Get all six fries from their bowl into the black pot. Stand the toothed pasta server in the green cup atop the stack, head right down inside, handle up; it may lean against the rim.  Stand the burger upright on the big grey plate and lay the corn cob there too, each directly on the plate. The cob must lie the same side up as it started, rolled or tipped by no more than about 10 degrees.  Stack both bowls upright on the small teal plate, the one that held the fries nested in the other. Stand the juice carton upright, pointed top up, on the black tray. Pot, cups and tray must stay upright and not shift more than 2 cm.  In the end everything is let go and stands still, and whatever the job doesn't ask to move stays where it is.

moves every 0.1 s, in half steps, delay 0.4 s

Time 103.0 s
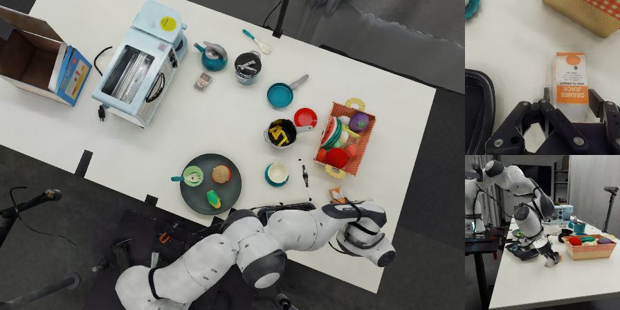C580 R606845264484582555596501526052e511731228

R498500501500500500464
R500500500500500500464
hold
hold
hold
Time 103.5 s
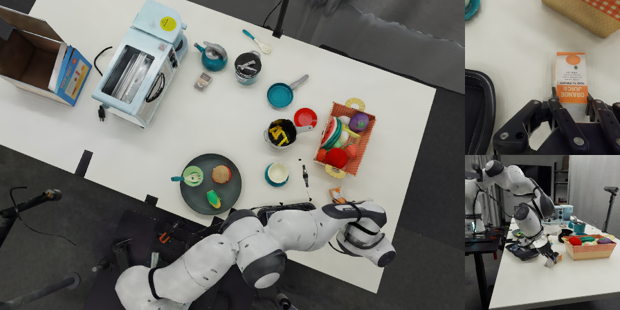C580 R606844264485582555596500526035e510730229

hold
R499476498
R497450499497500499490
R480414489480490493490
R461386481461480488490
R436376470440468482490
R418380467429464474490
R409400463425464467490
R406422455427466462490
R408442450432466459490
R412452445437466456490
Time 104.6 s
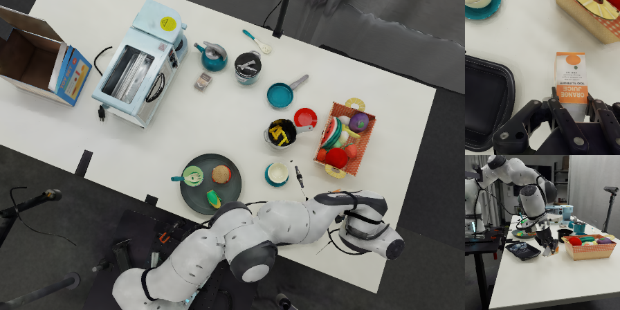C580 R602828259485592536592500538035e501719235

R421462444441466451490
R427468448443464450490
R435490452443460443490
R443508455441458435490
R461526461440456429490
